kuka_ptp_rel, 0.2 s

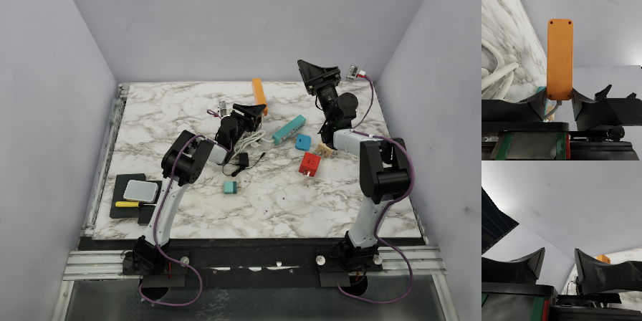R joints 8 109 64 68 -11 69, 529 -168 322, 88 30 38, 46 -28 -84, 68. L joints -30 141 80 63 0 -90, 536 -45 103, 86 -51 1, -2 -1 100, 50. Camera -168 41 960, 49 -1 -87, -1 -100 0

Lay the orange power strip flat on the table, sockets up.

R: PTP_REL {A1 0.43, A2 1.74, A3 0.06, A4 -0.84, A5 -0.60, A6 1.06}
R: GRIP(67.5)
L: PTP_REL {A1 0.11, A2 0.45, A3 0.22, A4 0.80, A5 -0.26, A6 -0.38}
L: GRIP(7.6)
